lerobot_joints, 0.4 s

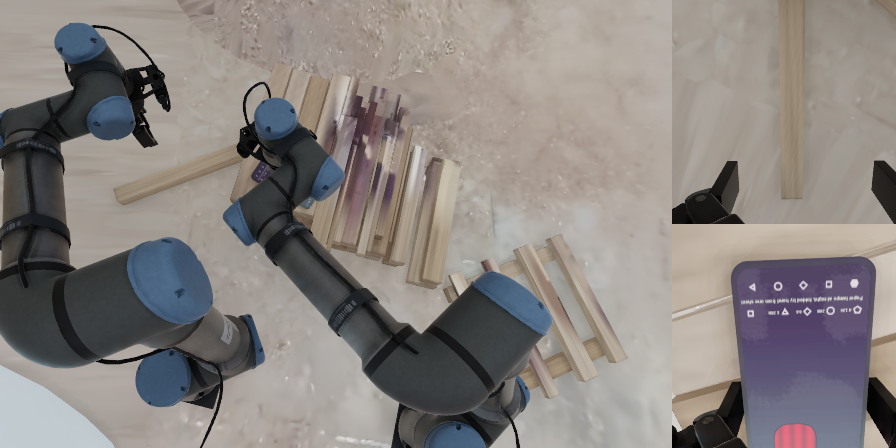R joints -34 -120 -75 -75 90 -20, 497 187 282, 0 0 -100, 97 -26 0, 80. L joints -53 -103 -95 -72 90 89, 531 546 307, 0 0 -100, -79 -61 0, 87. Camera 167 33 1233, 26 1 -97, 24 -97 5
{"right_j1.pos": -34.2, "right_j2.pos": -120.0, "right_j3.pos": -74.9, "right_j4.pos": -75.2, "right_j5.pos": 90.3, "right_j6.pos": -19.8, "right_grip.pos": 91, "left_j1.pos": -52.8, "left_j2.pos": -102.7, "left_j3.pos": -95.3, "left_j4.pos": -72.0, "left_j5.pos": 89.8, "left_j6.pos": 89.0, "left_grip.pos": 100}

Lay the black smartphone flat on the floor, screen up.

{"right_j1.pos": -33.6, "right_j2.pos": -117.2, "right_j3.pos": -73.7, "right_j4.pos": -79.2, "right_j5.pos": 90.3, "right_j6.pos": -19.3, "right_grip.pos": 45, "left_j1.pos": -52.8, "left_j2.pos": -102.7, "left_j3.pos": -95.2, "left_j4.pos": -71.9, "left_j5.pos": 89.9, "left_j6.pos": 88.9, "left_grip.pos": 100}
